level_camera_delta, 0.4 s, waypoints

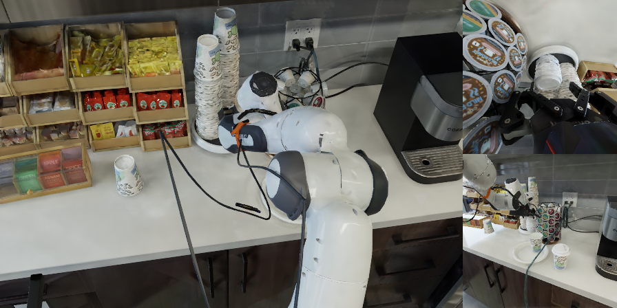R 30 990 1055, -15 82 55, -96 1 -27, 88. Camera 1138, 0 74 67, 100 0 0

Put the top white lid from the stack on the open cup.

R492520534501501501499
